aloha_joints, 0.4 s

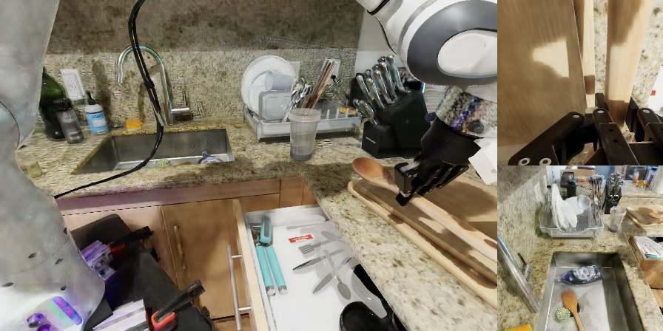R joints -23 31 -21 -96 29 117 -117, 536 -382 92, 12 24 -96, -85 52 2, 22. Camera 48 -444 366, 62 63 -46, 71 -71 -1
[-0.393, 0.533, -0.373, -1.669, 0.512, 2.036, -2.034, 0.25]

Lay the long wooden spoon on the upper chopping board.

[-0.512, 0.798, -0.298, -1.253, 0.572, 1.876, -2.063, 0.00]
